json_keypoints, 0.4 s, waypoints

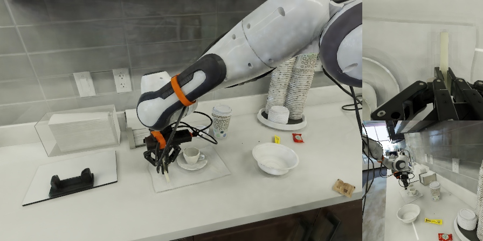R 687 226 33, -10 6 -99, 36 93 2, 10. Camera 219 508 527, 69 -54 -48, -64 -77 -5
{"arm": {"points": [698.4, 219.5, 152.1, 681.5, 212.2, 32.6, 692.3, 240.6, 33.2]}}

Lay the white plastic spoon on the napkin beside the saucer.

{"arm": {"points": [702.9, 226.4, 135.5, 685.1, 228.5, 16.4, 692.3, 247.3, 17.3]}}
